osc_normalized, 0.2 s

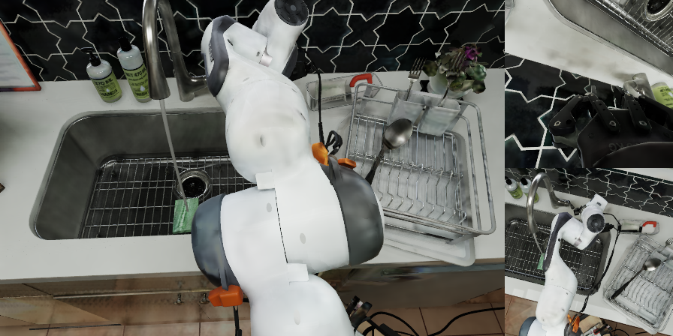R 539 647 371, 19 52 -83, -94 35 1, 43. Camera 2 143 993, 40 36 -84, 67 -75 0

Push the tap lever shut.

[-0.103, 0.044, 0.005, 0.000, 0.000, 0.000, 0.04]
